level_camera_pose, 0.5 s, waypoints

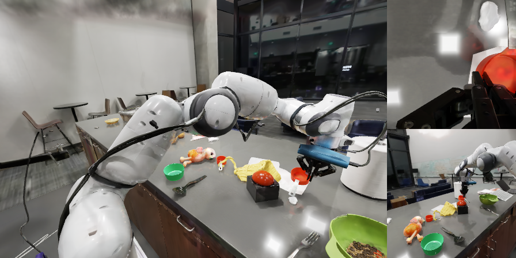R 455 444 544, -5 99 10, -72 -10 69, 5. Camera 543, -3 33 94, 100 8 0
R614611386495599510428490569005

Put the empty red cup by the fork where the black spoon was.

R613609385494600506429492570000
